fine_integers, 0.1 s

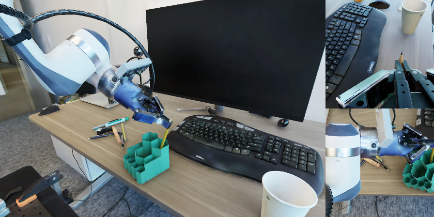R 600 -53 160, 25 -81 -53, -95 -31 2, 6. Camera 258 -332 388, 70 60 -38, 64 -77 -4
59977,-5287,15973,18956,-13595,10238,603

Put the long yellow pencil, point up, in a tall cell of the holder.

60512,-4870,13947,19175,-13736,10304,20
